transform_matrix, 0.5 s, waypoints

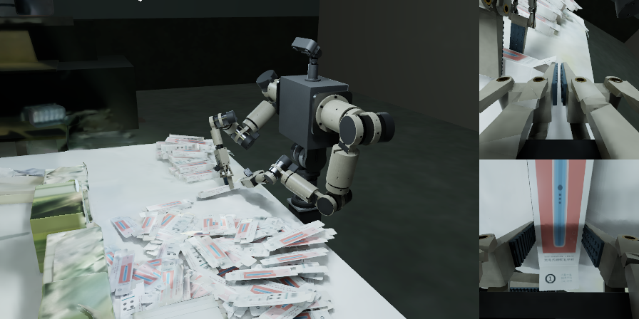R 347 -109 40, -13 38 -92, 2 -92 -39, 49. L 279 -95 67, 1 -92 -39, -91 -18 38, 3. Camera 944 1677 861, -32 -88 -34, -94 34 0
right matrix: 0.991 0.024 -0.130 0.347 0.073 -0.922 0.380 -0.109 -0.110 -0.386 -0.916 0.040; gripper: 0.049
left matrix: 0.421 -0.907 0.014 0.279 -0.350 -0.177 -0.920 -0.095 0.837 0.383 -0.392 0.067; gripper: 0.003

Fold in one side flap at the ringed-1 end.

right gripper: 0.034
left matrix: 0.423 -0.906 0.014 0.279 -0.350 -0.177 -0.920 -0.086 0.836 0.384 -0.392 0.072; gripper: 0.009
